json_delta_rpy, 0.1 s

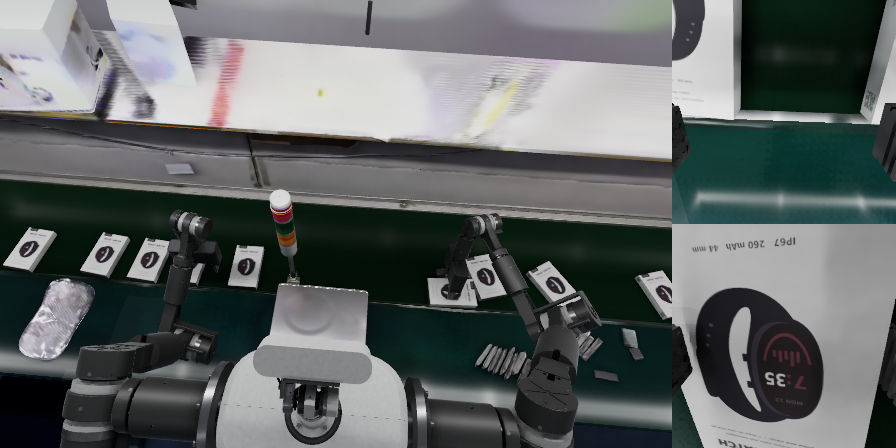R 510 -404 28, -26 1 -97, 97 -1 -26, 80. L 483 436 93, -1 0 -100, 4 -100 0, 80. Camera -94 -28 1303, 55 2 -84, 7 -100 2

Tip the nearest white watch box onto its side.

{"right": {"position": {"x": -0.9, "y": 0.0, "z": -0.2}}}
